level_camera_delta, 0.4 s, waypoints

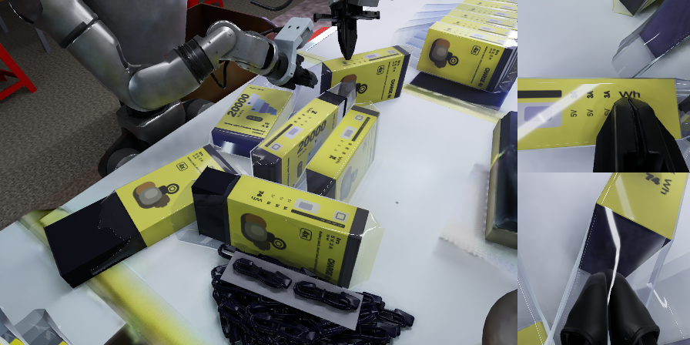R 88 370 628, 68 58 46, 66 -20 -72, 0. L 157 330 655, 1 74 -67, -95 -19 -23, 0. Camera 446, -3 70 71, 100 5 0

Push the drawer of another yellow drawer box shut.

R481458411503506503500 L490513437494517495500
